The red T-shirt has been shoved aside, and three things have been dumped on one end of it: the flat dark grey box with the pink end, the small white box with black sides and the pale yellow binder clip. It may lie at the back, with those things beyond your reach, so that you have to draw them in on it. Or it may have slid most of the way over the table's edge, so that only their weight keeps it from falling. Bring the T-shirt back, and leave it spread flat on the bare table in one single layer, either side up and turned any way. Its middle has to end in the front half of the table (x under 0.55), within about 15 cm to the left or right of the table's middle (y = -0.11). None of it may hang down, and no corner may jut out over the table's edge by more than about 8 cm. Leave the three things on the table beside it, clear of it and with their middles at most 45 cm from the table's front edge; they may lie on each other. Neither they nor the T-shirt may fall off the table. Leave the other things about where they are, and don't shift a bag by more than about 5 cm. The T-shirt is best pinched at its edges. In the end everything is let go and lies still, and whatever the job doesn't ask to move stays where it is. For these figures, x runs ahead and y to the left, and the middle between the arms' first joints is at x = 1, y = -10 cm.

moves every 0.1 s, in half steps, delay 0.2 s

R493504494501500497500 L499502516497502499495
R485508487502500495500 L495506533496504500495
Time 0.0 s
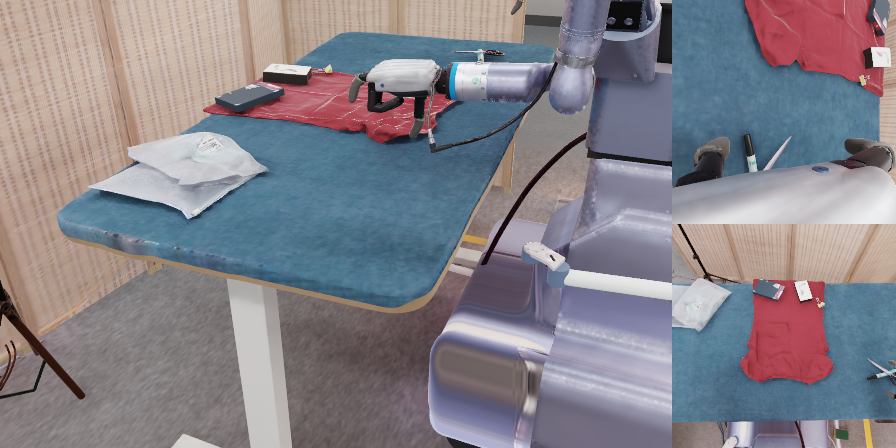C530 R601591704442580487421447530104e679524686 L514599514480583553414459532105e576523471

R471512476500498491488 L492508563491508500490
R462516471501498488489 L491512586488510499492
R448522460504498485484 L488514613488514497486
R441526452502498481489 L487518625485514496488
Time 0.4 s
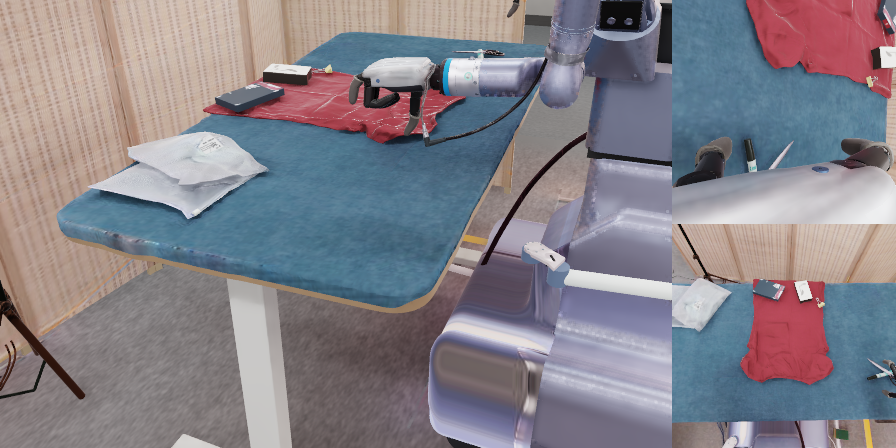C530 R596594700447584489417452528094e676524687 L512601525483587547416462539093e572524474

R432530443502496479483 L488518636485516496484
R429532442503496479487 L488518637487516495489
R427532437501496478482 L488518637487516495485
R430532438501498478487 L490518637485516496489
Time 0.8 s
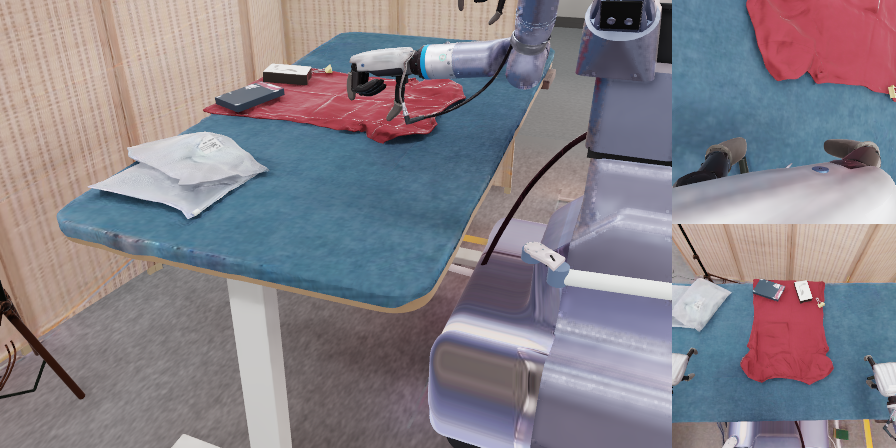C530 R583600691461592493410464525068e667525689 L509605550488593535420470553069e561527485

R430532438501498478483 L492518636482516495485
R429534436501498478488 L490518637482516495489
R427532437502496479483 L488518637485518496484
R428532434501496478487 L491518638485518496488
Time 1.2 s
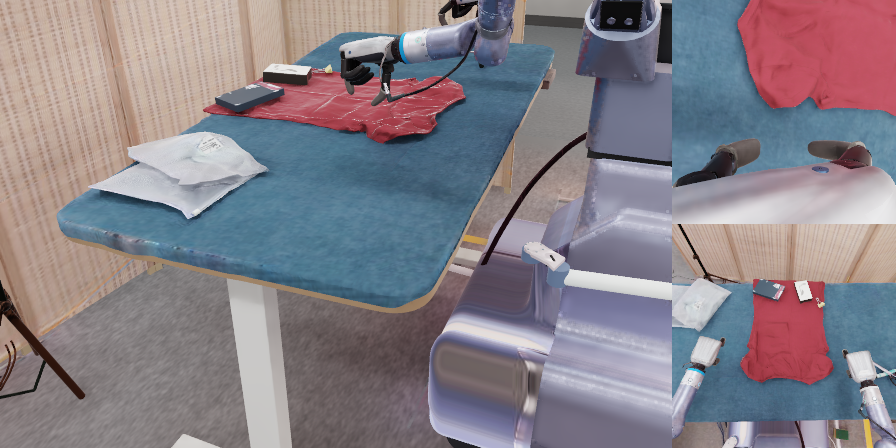C530 R569607679477597496405479522039e651530688 L506609576494597523426480564044e551529503

R432532443503498477484 L492518636483516497485
R434534442503498479489 L493518638483516497489
R448538454503498483489 L494520630483516497488
R459542459500498487493 L496522625483516497492
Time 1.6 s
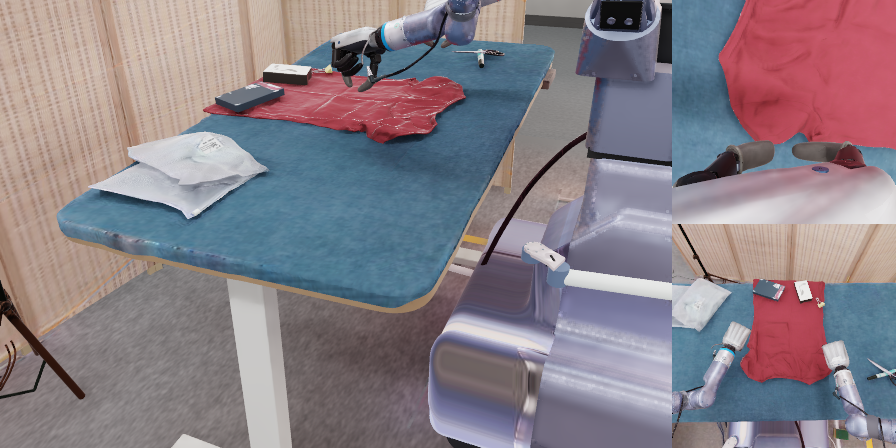C530 R555614668494600499402494520010e632533683 L503614602497599510434491574018e546529526

R477546478500498491500 L500532595488514497493
R485546483 L503544569492510497500
R497550493 L504560533495504498500
R499550494 L508566516
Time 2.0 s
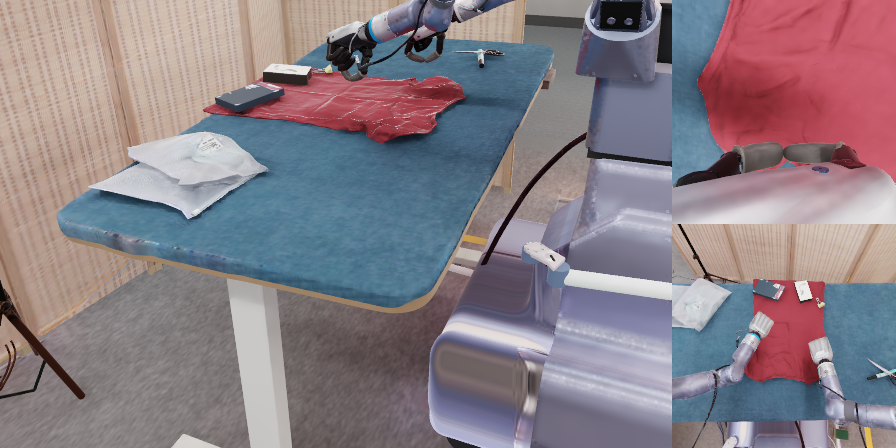C530 R549623663500600500402500519000e622538677 L500619621499600501440499580000e549532545

R502540499 L506558504
R502526499 L504544500
R500512500 L504524500
R502506499 L504510498
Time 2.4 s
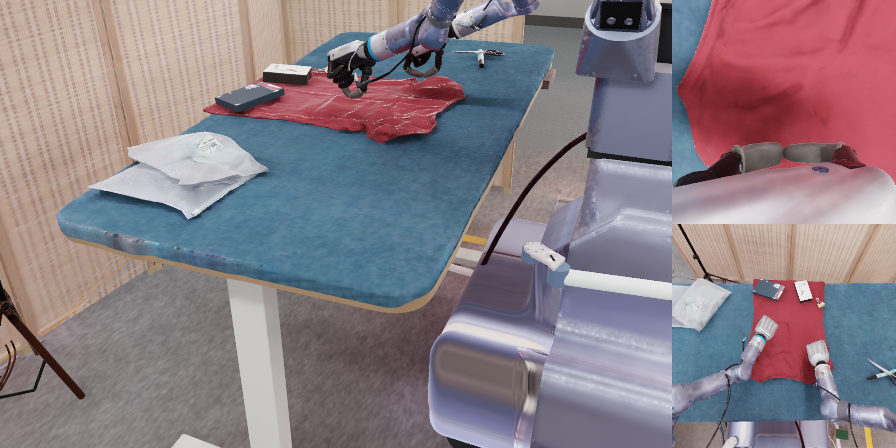C530 R549630662500600500402500519000e622543674 L501630624499600500441500581000e553540549

hold
hold
hold
hold
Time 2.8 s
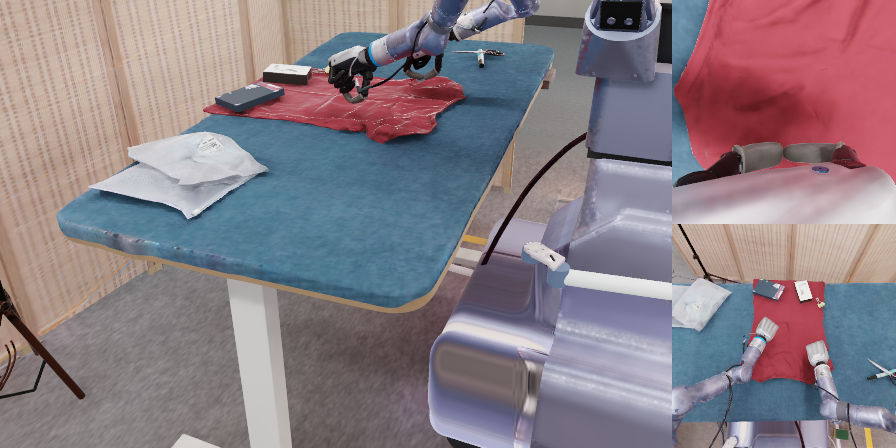C530 R549631662500600500402500519000e622544674 L502631623499600500441500581000e554543550

R500506500 L498504501
R500512500 L500510500
R500512500 L503512501
R500512500 L503512501
R500512500 L502514499
R501510497 L502510499
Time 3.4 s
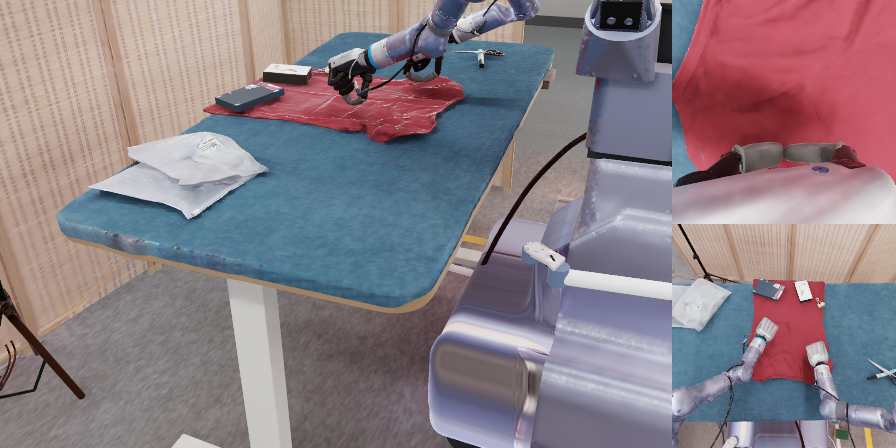C530 R549633662500600500402500519000e622545673 L501633624499600500441500581000e555544550

R501510497 L503510501
R500512500 L501512502
R502514499 L503516501
R502514499 L504516500
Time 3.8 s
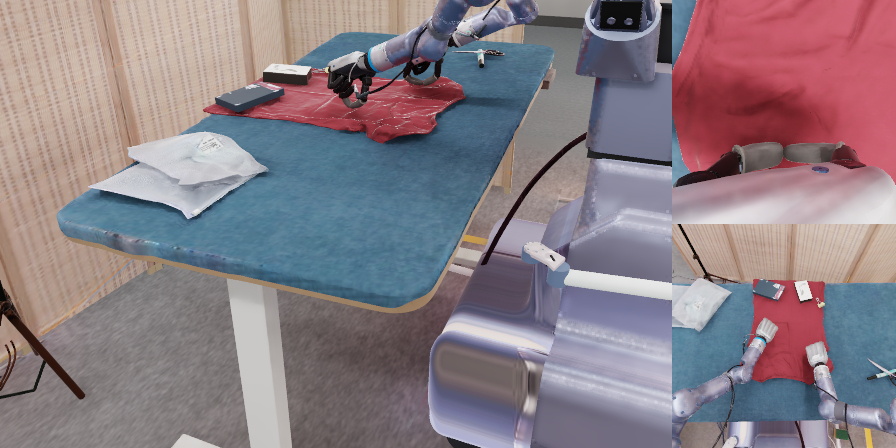C530 R549636662500600500402500519000e622547672 L501635624499600500441500581000e556546550

R499514498 L503516501
R500514500 L503516501
R500500500 L500500500
R500500500 L500500500
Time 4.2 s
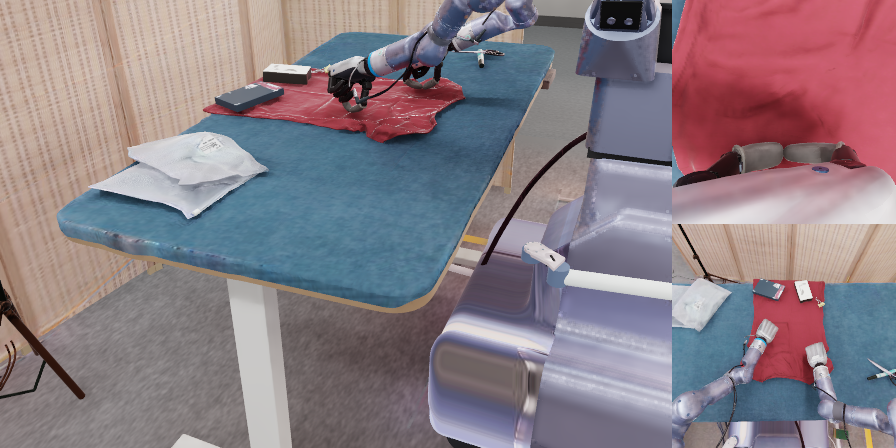C530 R548638662499600500402500519000e622548671 L501638624499600500441499581000e558548551

hold
hold
hold
hold
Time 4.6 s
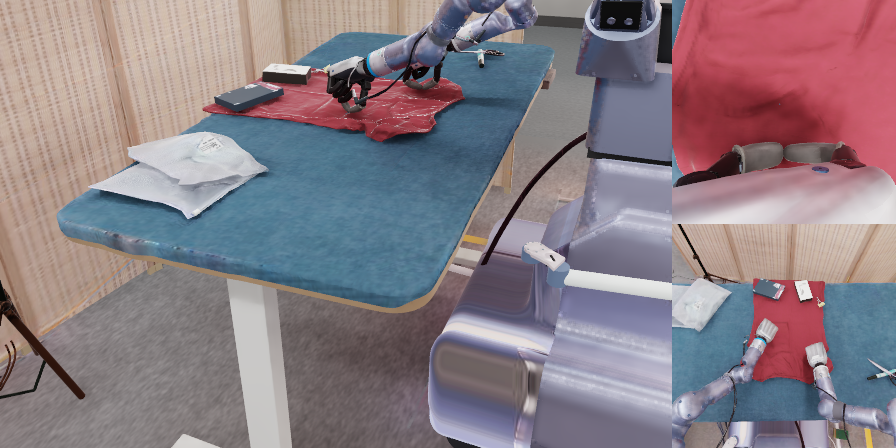C530 R549638662500600500402500519000e622548671 L500637624499600500441500581000e558549551

hold
R500504500 L503504501
L503504501
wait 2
R514510496 L516512497500502500500
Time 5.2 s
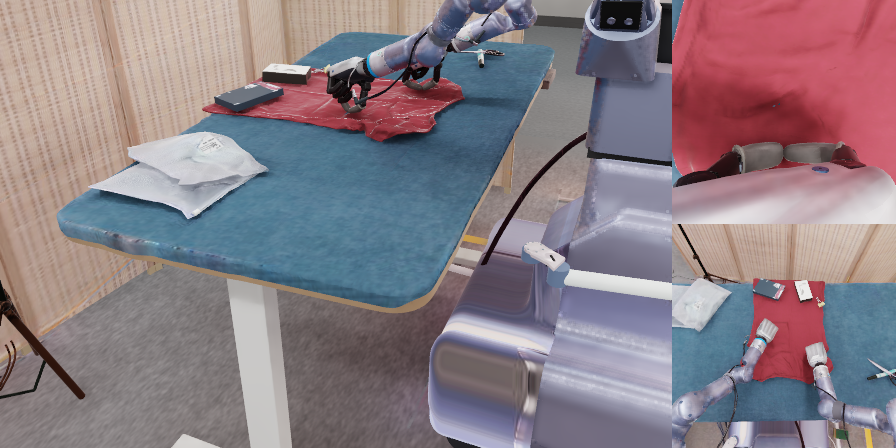C530 R548638663500600500402500519000e623549671 L500638624499600500441499581000e558549551

R526512495500498500500 L530514493500504500500
R547514492500496500500 L553516487500510500500
R562514487 L570514481501514497500
R571514487498496496500 L580516477498514496500
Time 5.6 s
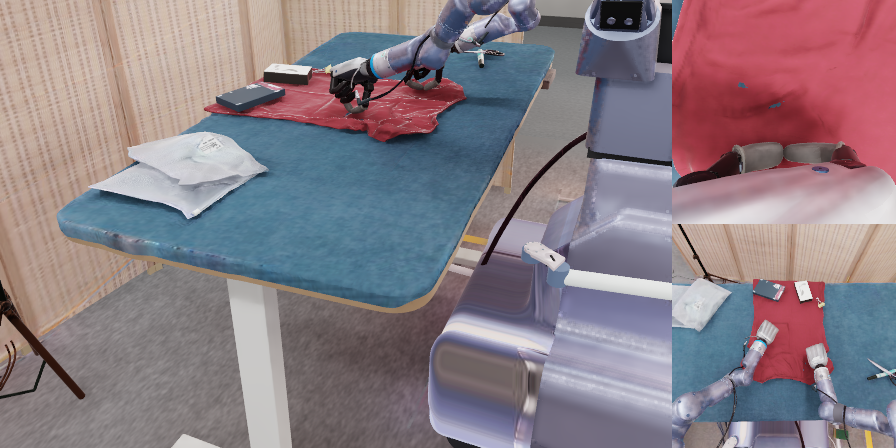C530 R551638662497600501402497517000e625550672 L504638623496600501443497582000e557549549

R573516486497494495500 L580518474497514495500
R567516489497494495500 L575518476497512495500
R564514490497496495500 L576516474497514495500
R566514491497496493500 L583516470497516495500
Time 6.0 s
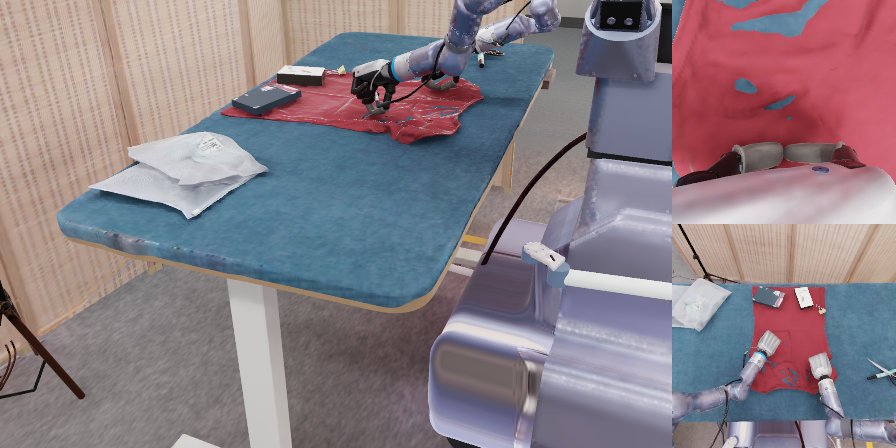C530 R562638660496600501401496514000e631551675 L517638619496600502451496587000e554548542

R565514492497494493500 L583518470496516495500
R558512497499494494500 L582518469495516494500
R555512499499494494500 L584518468497516493500
R547512501497496495500 L574520468497514495500
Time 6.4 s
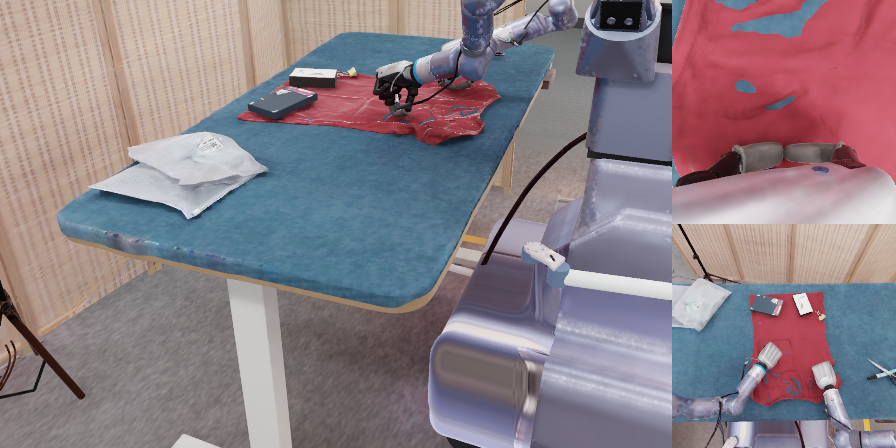C530 R572638660497600501401497509000e636550678 L530638615496600502460496591000e553548538

R540512501497496495500 L575518468496514495500
R537512503499496494500 L579518466495514494500
R530512504499496494500 L564518473495512494500
R524512504 L556518474495512494500
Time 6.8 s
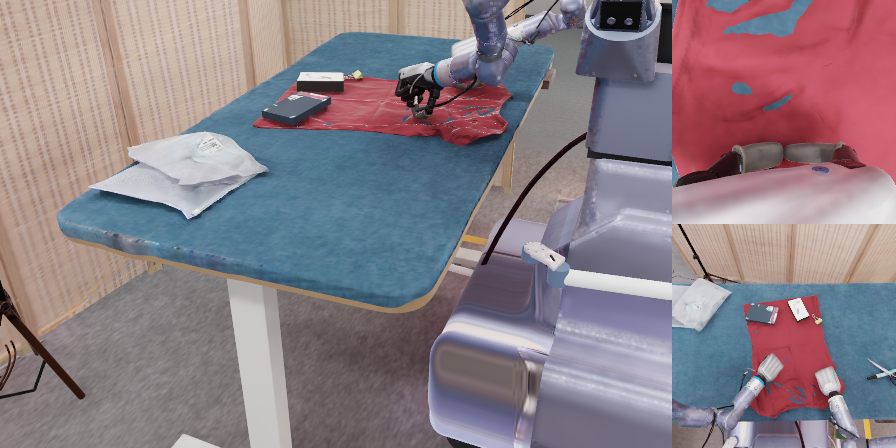C530 R578638660497600501400497506000e640549680 L542638611496600503468496595000e553549534

R521512503498498496500 L555516475495512494500
R521510502498496496500 L553516476495510494500
R518510501499496494500 L542516481496506495500
R516510501499498494500 L535516481496506495500
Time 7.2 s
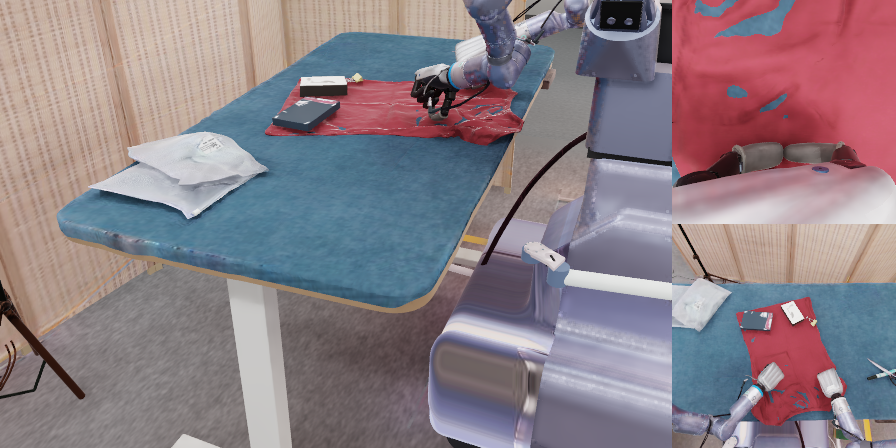C530 R579638661497600500400497504000e641548681 L549638608496600503474496597000e553549532

R513510500 L535516481496506495500
R513510500 L534516482495506494500
R513510500 L532516483495506494500
R513510500 L530516484496506495500
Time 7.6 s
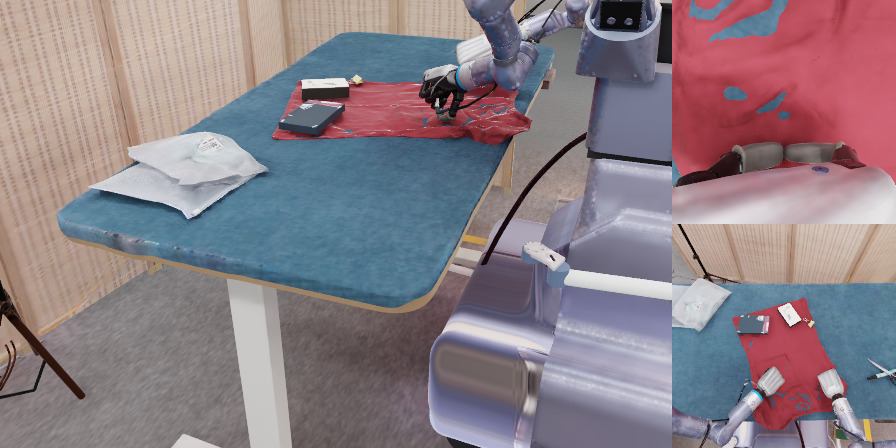C530 R580638661498600500400498503000e642547681 L553638607496600503477496597000e553550531

R513510500500498496500 L530516484496506495500
R512510501 L530516484496504495500
R512510501 L528516485493504494500
R512510501 L523516487495504494500
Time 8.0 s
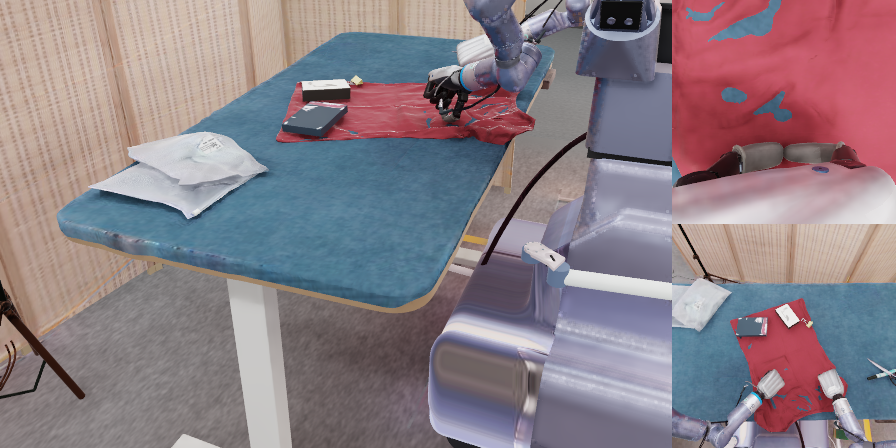C530 R580638662498600500400498502000e642547681 L555638606496600503479496598000e553550530

R511510499 L519516489495502494500
R511510499 L519516489494502496500
R511510499 L517516490496502495500
R500500500500500500500 L500500500500500500500
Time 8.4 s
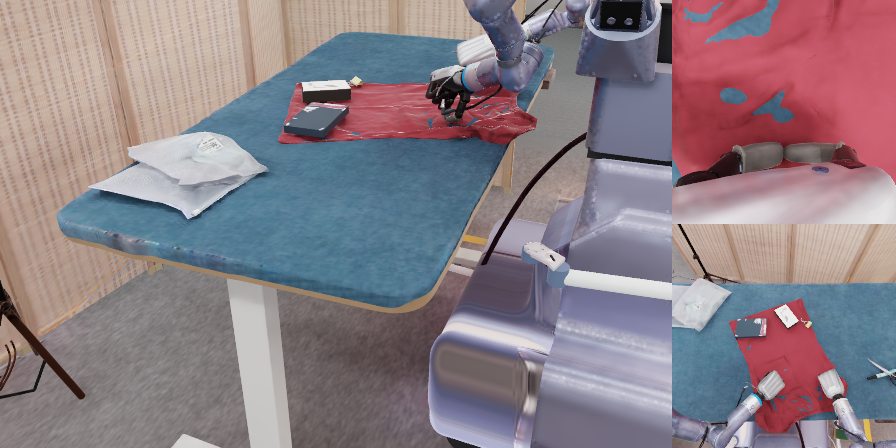C530 R580638662498600500400498502000e642547681 L556639606496600503480496598000e553550530

hold
R502500499 L502500499
R503498501 L501498497
R504496500
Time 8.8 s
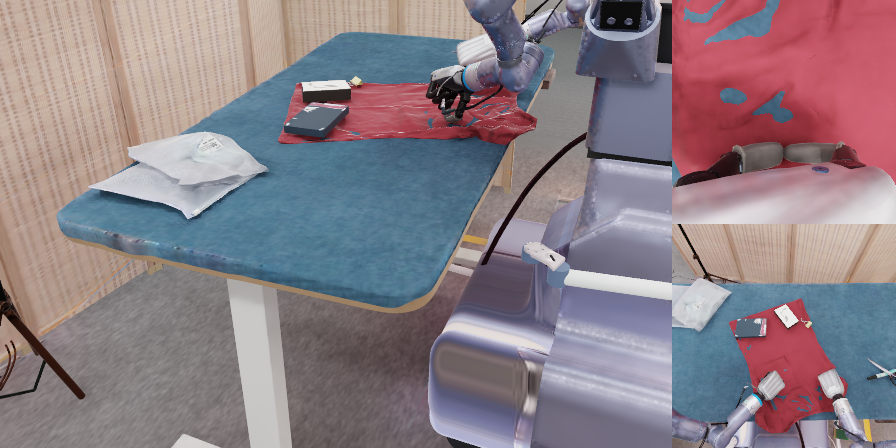C530 R580638662498600500400498502000e642547681 L556638606496600503480496598000e553550530

R504498500
hold
hold
hold
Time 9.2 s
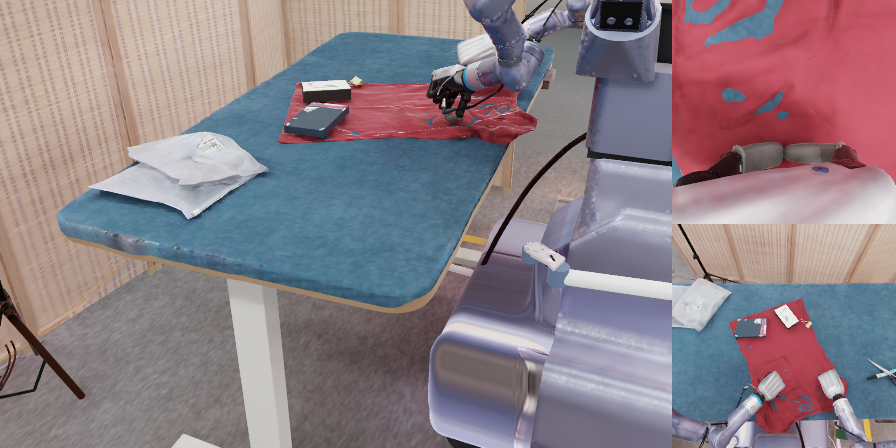C530 R581638662498600500400498502000e642547682 L556638606496600503480497598000e553550530

hold
R503500501498500496500 L499500498498498496500
R501502502 L499504498495500494500
R497506503 L505506497496502495500
R495508504501500497500 L512506497
R491506509501498497500 L524508495499504498500
R488504512 L539510493498506496500
